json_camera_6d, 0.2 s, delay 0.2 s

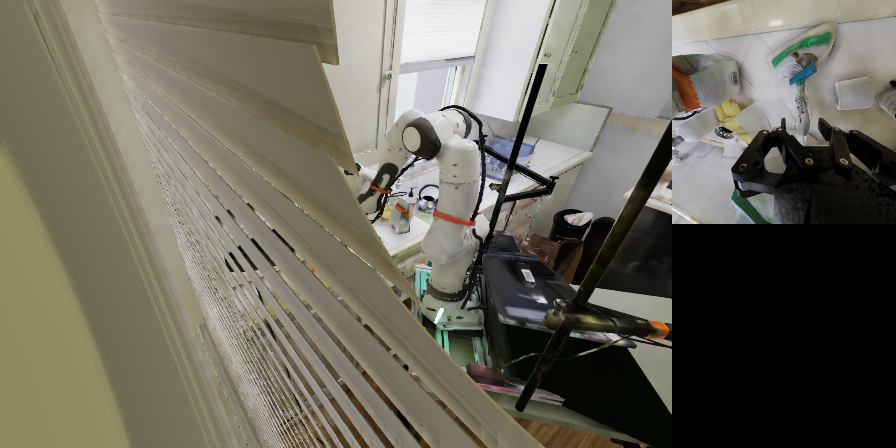R 105 -18 1511, 12 57 81, -81 53 -25, 60. Camera 938, 0 -83 -56
{"arm": {"position": [0.105, -0.018, 1.511], "rotation": [0.571, 0.629, -0.527, -0.812, 0.528, -0.250], "gripper": 0.060}}

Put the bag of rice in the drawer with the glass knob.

{"arm": {"position": [0.104, -0.018, 1.511], "rotation": [0.572, 0.629, -0.527, -0.811, 0.529, -0.250], "gripper": 0.060}}
